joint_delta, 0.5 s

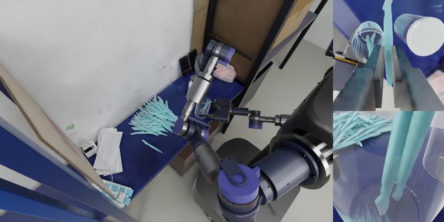R joints 83 -107 -101 -77 133 0 -150, 434 -25 60, 83 48 -28, 50 -87 0, 84. L joints 25 103 -47 -76 -38 117 -131, 472 3 283, 12 -12 -99, 82 -54 16, 6. Camera 85 635 1160, 38 -38 -84, -70 -71 0

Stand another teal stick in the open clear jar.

R501500491493505472505496 L571501408457450437343494
